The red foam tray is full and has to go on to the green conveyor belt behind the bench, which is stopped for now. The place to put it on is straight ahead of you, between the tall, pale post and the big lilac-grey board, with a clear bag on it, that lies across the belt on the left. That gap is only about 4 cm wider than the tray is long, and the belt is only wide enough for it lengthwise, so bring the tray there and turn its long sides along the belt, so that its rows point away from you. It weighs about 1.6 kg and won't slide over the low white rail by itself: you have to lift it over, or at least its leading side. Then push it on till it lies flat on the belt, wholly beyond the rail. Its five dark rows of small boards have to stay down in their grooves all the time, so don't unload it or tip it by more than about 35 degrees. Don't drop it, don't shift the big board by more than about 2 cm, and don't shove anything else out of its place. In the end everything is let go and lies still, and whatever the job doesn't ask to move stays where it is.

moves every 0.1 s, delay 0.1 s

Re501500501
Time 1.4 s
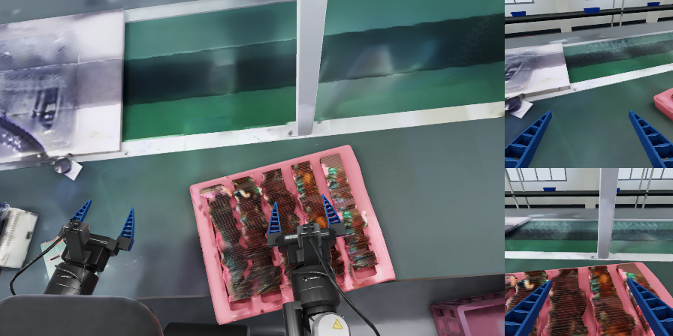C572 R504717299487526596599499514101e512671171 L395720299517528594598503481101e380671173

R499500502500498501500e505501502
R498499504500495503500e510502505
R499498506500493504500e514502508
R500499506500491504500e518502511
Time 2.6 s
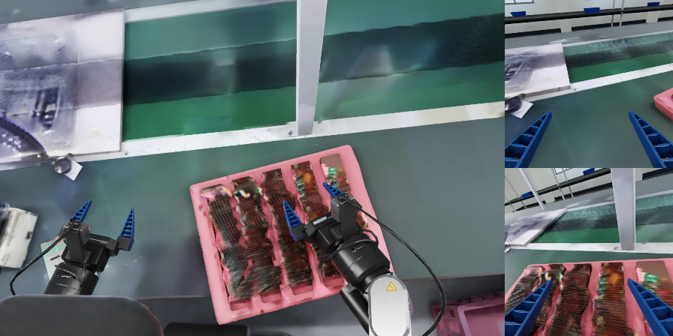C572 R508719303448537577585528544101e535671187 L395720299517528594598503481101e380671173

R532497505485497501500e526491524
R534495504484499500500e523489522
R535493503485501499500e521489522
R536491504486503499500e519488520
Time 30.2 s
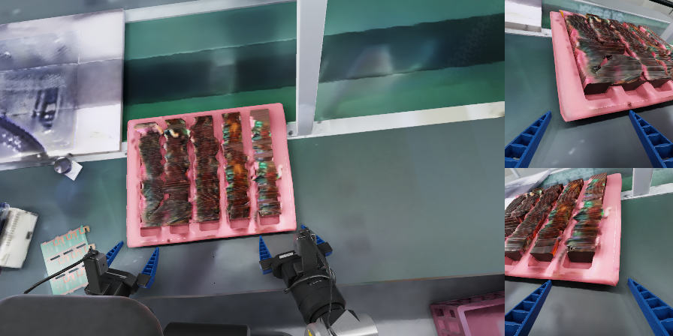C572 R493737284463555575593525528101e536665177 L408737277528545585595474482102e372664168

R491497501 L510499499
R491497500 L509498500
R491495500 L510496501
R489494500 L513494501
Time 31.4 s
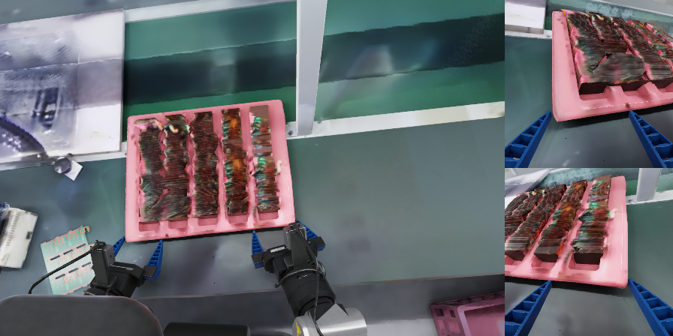C572 R490735288466556575594521527101e527669176 L410736281522548585597478487102e373667169

R482491516502500504500 L517489517503502496500
R482491516502500504500 L517489516503502496500
R482492516502500504500 L517490516503502495500
R482492516502500504500 L517490516503503496500
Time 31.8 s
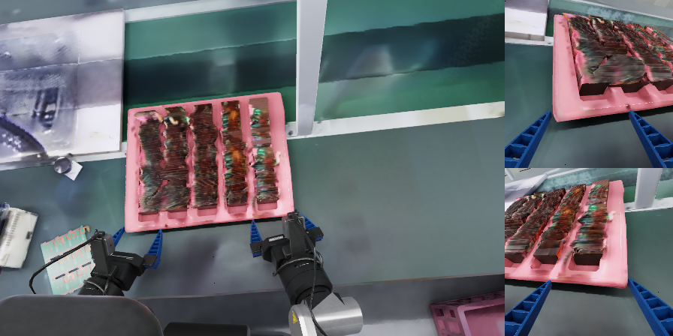C572 R489734294467555577594521525101e524672179 L409735287521547586597478489102e372669174

R482492511501499504500 L517490512503503496500
R482492512501499504500 L517490512502502496500
R482492514502500504500 L517491514502502496500
R482492516502500504500 L517490516503503496500
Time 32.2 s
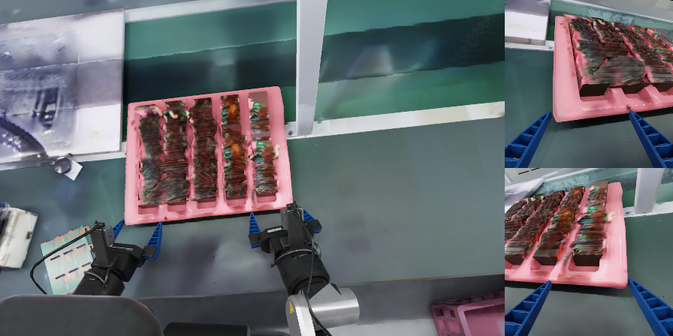C572 R488734298468554578595522524101e522675182 L409735292520547586597478489102e371671177

R482493511501499503500 L517491511503503496500
R482493511501499503500 L517491511503502496500
R481493514502500504500 L516491514502502496500
R481492517502500504500 L516490518502502496500e495507516
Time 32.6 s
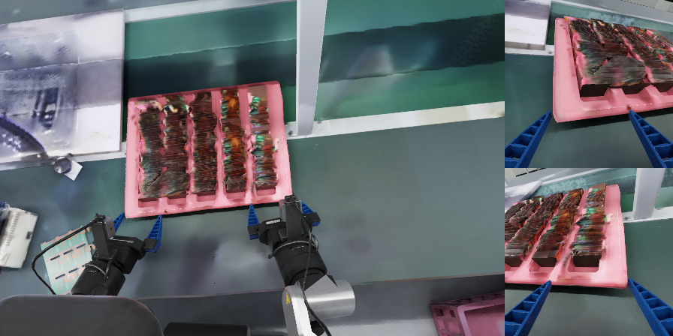C572 R488734303470554579595521522101e519677185 L408735296520546586597478490102e370673181

R482492511501499504500e501504511 L517490512503503496500
R483493511501499504500e503503511 L518491510503503496500
R482493513502499503500 L517491513502503496500
R481493516502499503500 L516490517502502496500
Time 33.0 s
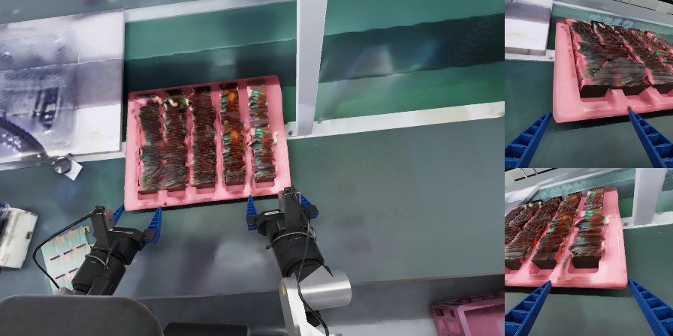C572 R487734308471553580595522520101e518679189 L408734301519546587597477491102e369675185

R482492512502499503500 L517490512503503497500
R482492512502499503500 L518490511503503496500
R482492514502500504500e499504513 L517490514503502496500
R482491517502500504500e500504516 L517489518503502496500
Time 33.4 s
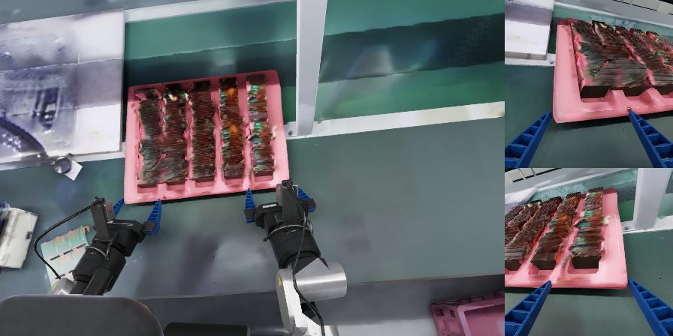C572 R487734312472552581596522519101e516680192 L407735306518546587597477491102e368676189

R481492511502498503500 L516490513503502496500
R480492511502498503500 L516490513503502496500
R480493514502499503500 L516491515503502496500
R480491518502499504500 L516489517503502496500
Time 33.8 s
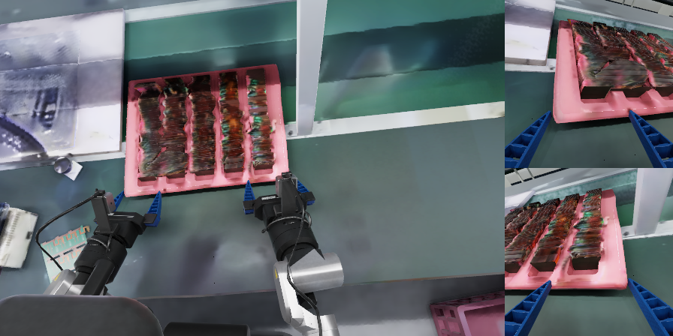C572 R486734317473551581596522517101e517681197 L406735311518545588597477492102e368678193

R482491513502499504500e499502512 L517489512503503496500
R482491513502499503500 L517489513503503497500
R481493514502498502500 L516491515503502497500
R480492516503499503500 L516490517503502496500
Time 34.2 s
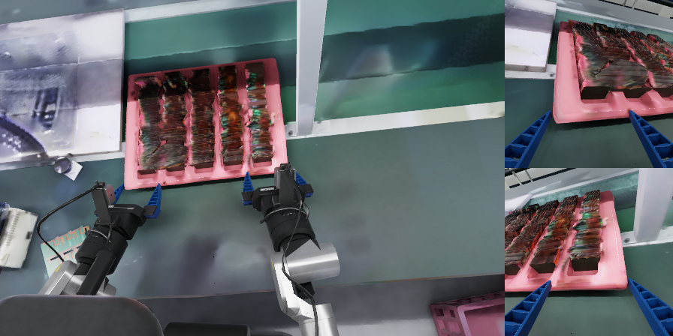C572 R486734322474551582596522516101e516682201 L406735315517544588597477493102e368679197

R482492512502499504500 L517489513502502496500
R482491513502499504500 L517489513503503497500
R482492515502499503500 L518490515503503497500
R482492517502500503500 L517490517503503496500
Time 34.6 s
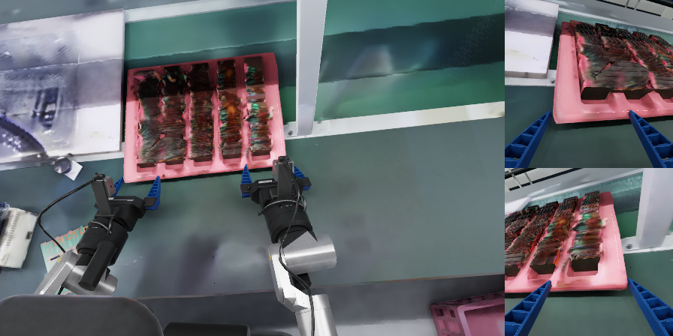C572 R485734326475550583596523515101e514683205 L405735320515544588597477494102e369680201

R482491513502499503500 L518489513503502496500
R482491513503499503500 L518489513503502497500
R482491515503499503500 L518489515503502496500
R481491518502499503500 L517489518503503496500
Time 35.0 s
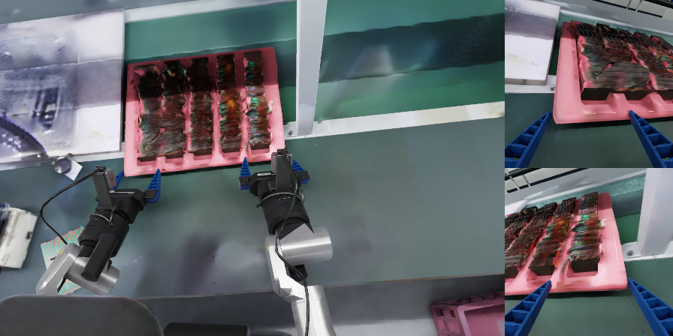C572 R484734331476549584596523514101e512684209 L405735325514544589597477496102e369681205

R482491513502499503500 L518489513503503496500
R482490513503499503500 L518489513504503497500
R482491515503500503500 L517490515503503497500
R481490518503500503500 L517488518503502496500e501501517
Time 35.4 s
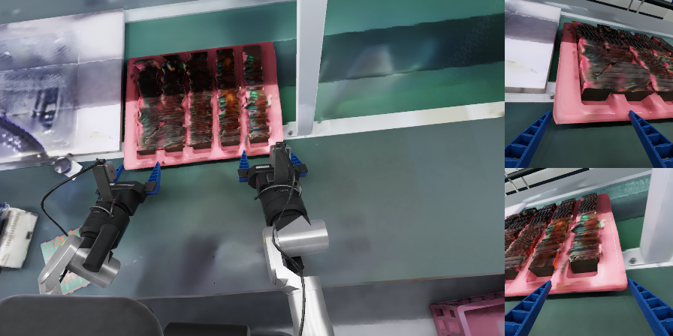C572 R484734336478548585597523513101e510684213 L404735329514544589597477496102e370681210

R481490514502499503500e497499513 L517488513503503497500
R482491513502499503500e498499513 L519491512503504498500
R481493514502498502500 L518492514503503497500
R481491517502499503500 L518490517503502497500
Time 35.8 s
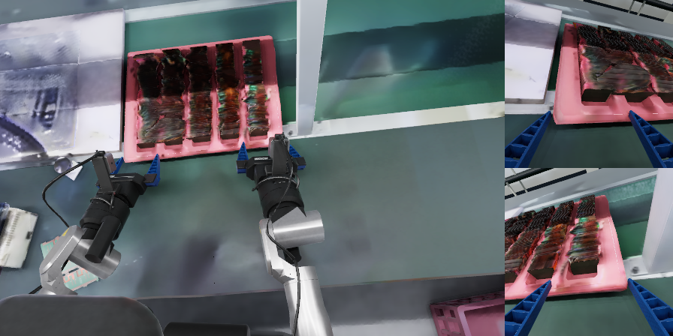C572 R483734341479548585597523511101e509684218 L403735334513543589597476497102e370681214

R482489514503499503500 L518488513503503497500
R482490514503499503500 L518488513503503497500
R482492514502499503500 L518490515503503497500
R482491516502499502500 L518489516503503497500
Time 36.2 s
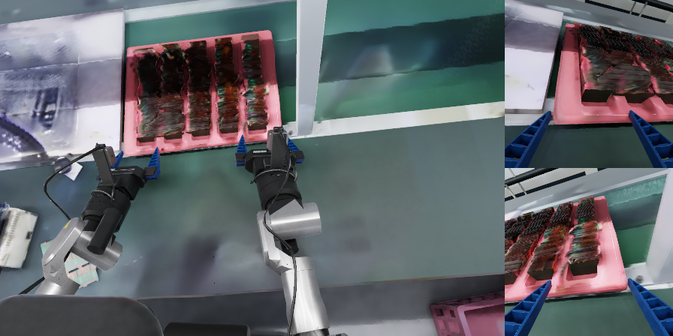C572 R483734345480547586597524510101e507683222 L403735339512543590597477498102e371682218

R483490514503499502500 L519488514504503496500
R483491513503499503500 L518489513504503496500
R483493512502499503500 L518491511503503497500
R484492512502499502500 L518491511503503497500
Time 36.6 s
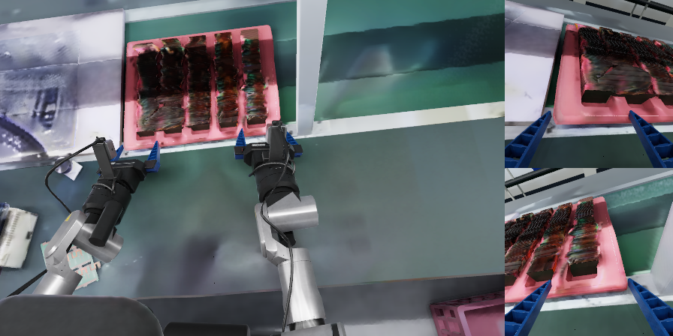C572 R482735350481546587597524509101e506683226 L402735343511542590597476499102e372682222

R484492509502499502500 L518490509503503497500
R486493506502498502500 L517492507503503497500
R488495505502498502500 L515494505503503497500
R489495505502498502500 L515494504502503497500e500499505
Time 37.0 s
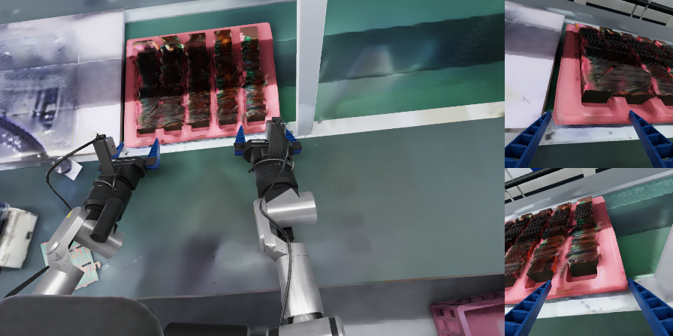C572 R482735352481546587597524508101e505682228 L402736345511541590597476499102e373682223

R490496503 L513494503502503497500e497498505
R491497502 L511496502502503499500
R493497502 L510496501502503499500
R495498502 L508496501501502498500
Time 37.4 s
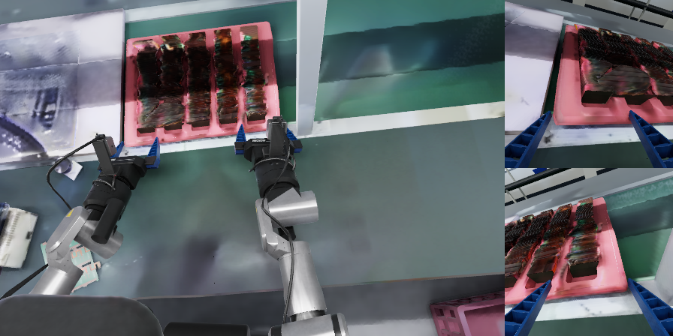C572 R482735352480545587596525509101e506682229 L402736345512540591597475498102e373682224

R495498502 L508497501
R496498501e497500501 L506497501
R498498501e498500500 L505498501
R500499501 L503498501
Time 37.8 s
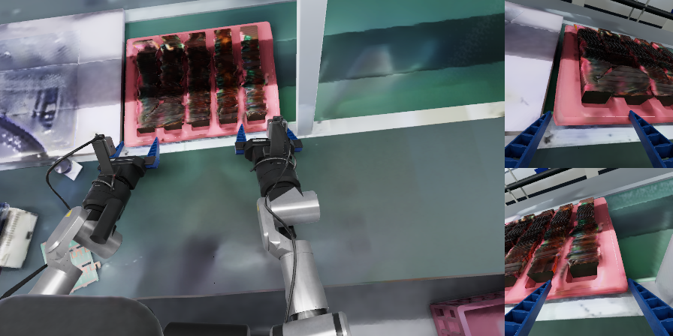C572 R482735353479544587596525510101e507682230 L402736345513540591597474498102e372681224

R502499501 L501498501
R502500501 L501499501
R503500502 L500499500
R503500502 L498499500
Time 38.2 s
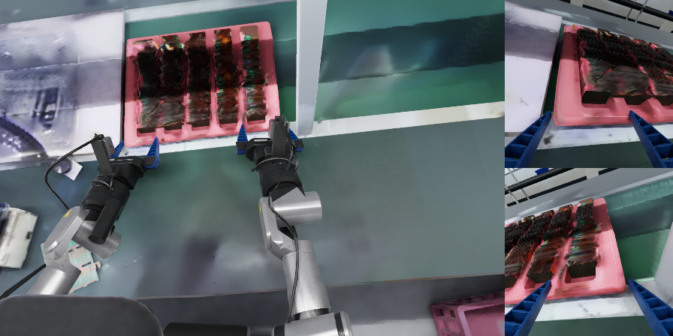C572 R483735353479544587596526510101e508681230 L402736345514539591596473497102e372681224

R502499501
hold
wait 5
R500500497 L500500496
R500500494 L500501492
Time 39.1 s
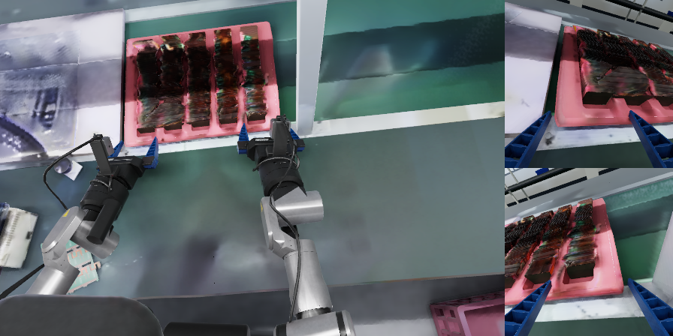C572 R483735353478544587596526511101e509681230 L402735345515539591596473496102e371681224

R501502489 L500501489
R501503486 L500501487500501501500
R501503488 L499501489
R496504489501498499500 L502503491501501502500
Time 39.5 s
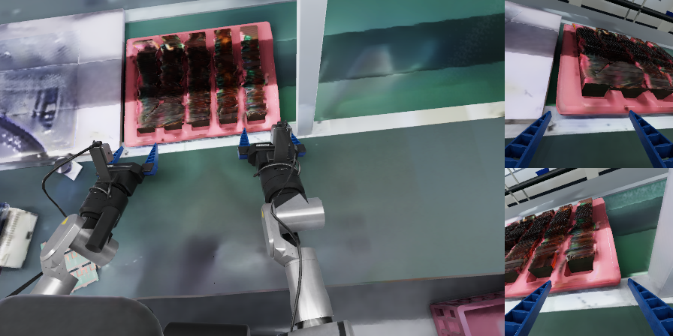C572 R484735349479544587596526511101e509682226 L402736341515539591596473495102e371682220

R492505490502497497500 L507503492502501503500
R495505493500498498500 L506502494
R493504496501497498500 L506503498500501501500
R489504497503495496500 L508503501501501503500
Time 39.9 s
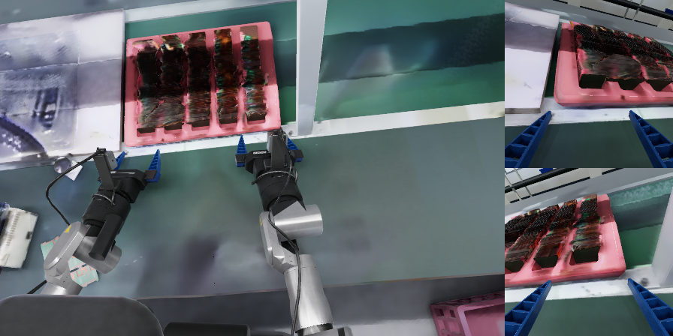C572 R481737346477543587596523514101e509683224 L403737338515538591597476494102e374683216

R487507496502494495500 L512504501502501504500
R491504498501496497500 L508502501
R492503498502497496500 L506504501501501501500
R489505498503496495500 L508504501502501503500
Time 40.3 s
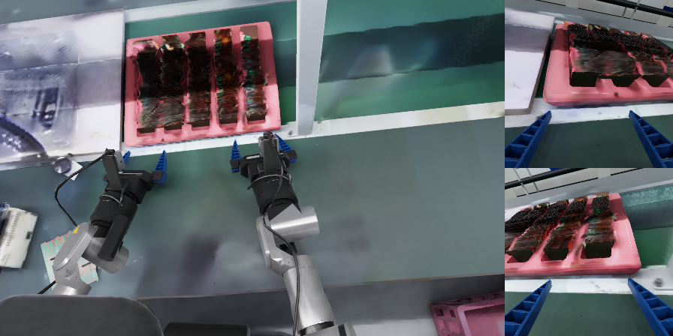C572 R477738345473541587596517521101e510683224 L407738338515537592598480492102e378684216

R485507496502494496500 L511505501502501504500
R491504498501496497500 L507503501e507501501
R495503501501498497500 L504503502e503500504
R493504503501497497500 L505503505501502503500
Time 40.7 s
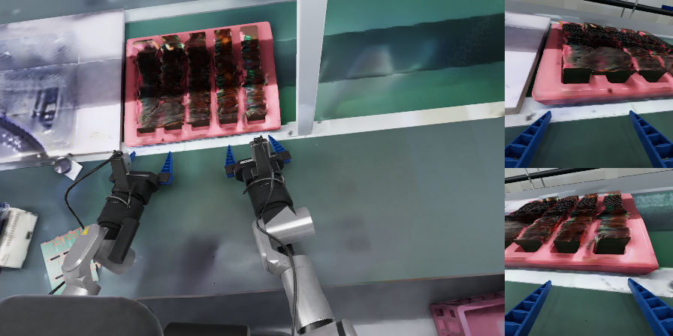C572 R473740344471541586596511527101e510682226 L409740338515536592598484490102e383685217

R495502505 L505501506
R499499507 L502499507
R501497507 L501497508
R500497508 L500497508
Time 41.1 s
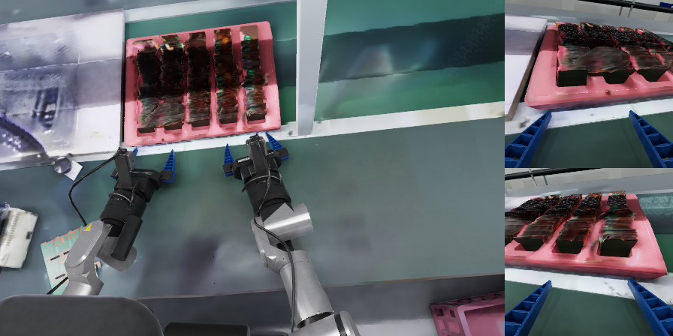C572 R472741345469541586595509530101e510682228 L411741340516535592598486488102e384685219

R500496509 L501497508
R500495509 L501496509
R500495508 L501495509
R500495508 L501495508
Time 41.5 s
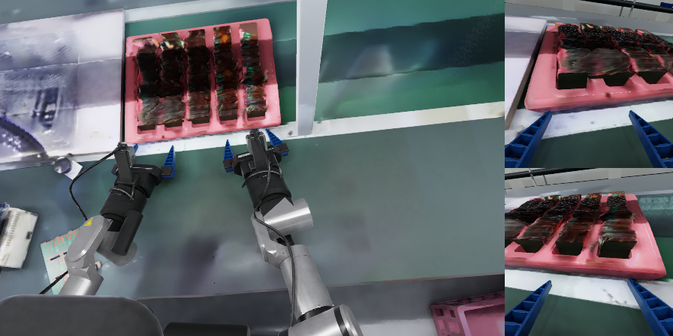C572 R472740348469541586595509529101e510681231 L411740343516536592598485489102e384684221

R500496506 L501496506
R500496506 L501496506
R500496507 L501496507
R500496507 L501496507
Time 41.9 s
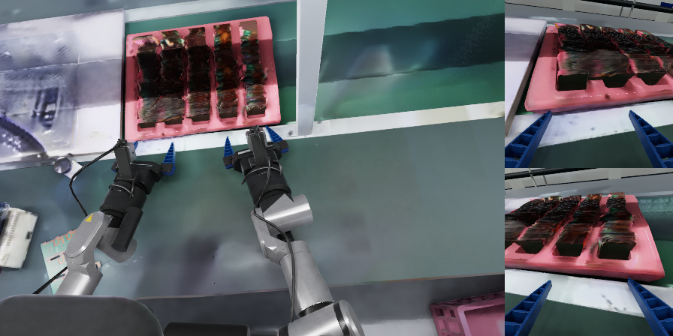C572 R472740350469541586595509529101e510680233 L411739345516536592598485489102e383684223

R500496506 L501496506
R500496506 L500496506
R500496506 L500496507
R500496506 L500497506
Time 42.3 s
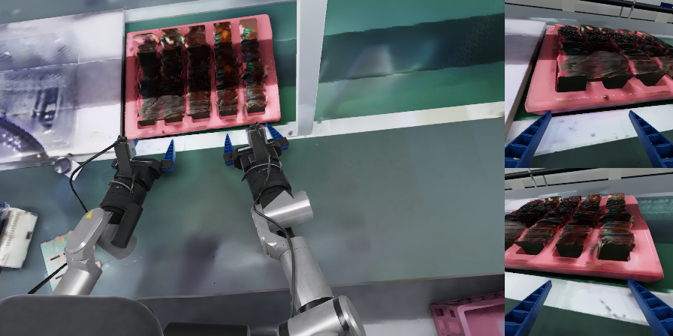C572 R472739352469541586595509530101e510680234 L411739347516536592598485489102e382684225

R500497506 L500497506e494497508
R499497506 L500496506e493497508
R499497506 L500497506
R499497506 L500497506
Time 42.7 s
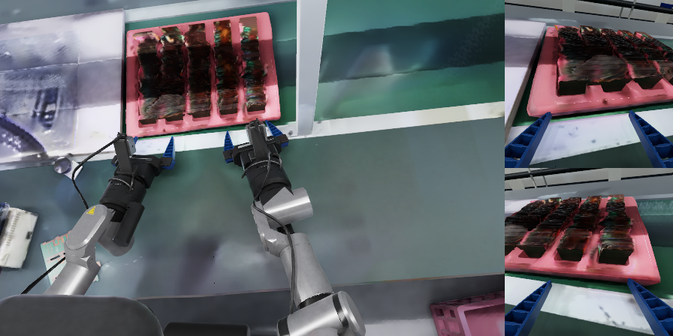C572 R472739353469541586595509530101e510679236 L411738348516536592598485489101e381683227

R499497506 L500497506
R499496506 L500497507
R499497505 L500497505
R499497503 L500497503
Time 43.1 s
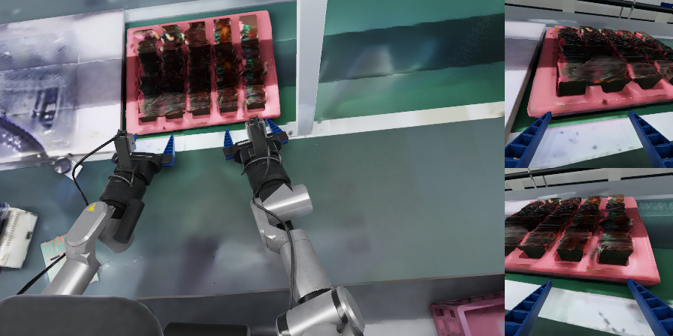C572 R472738355469541586595509529101e510678238 L411738350516536592598486489101e381683229

R499498502 L500498502
R499498501 L500498502
R500498502 L500498502
R500498501 L500498502
R499498501 L500498502
R499498501 L500498502
R500498501 L500498501
R500498501 L500498501
R500498501 L500498501
R499498501 L500498501
R499498499 L501497499
R500497497 L501497497
R500497492 L501497492
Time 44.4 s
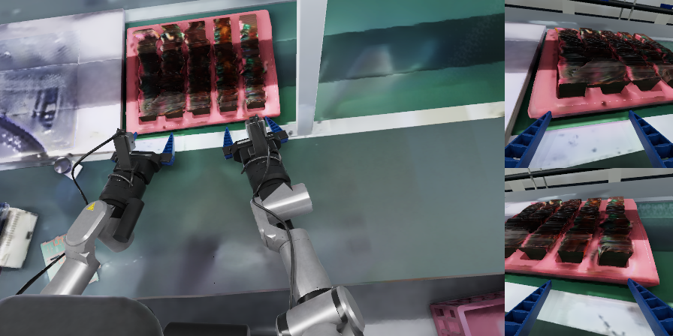C572 R472737355469540586595509530101e510679237 L411737350516535592598485489101e380682229

R502499487 L500497487
R502501488 L500497488499499500500
R503495483 L501492483
R503489476499499500500 L503486476
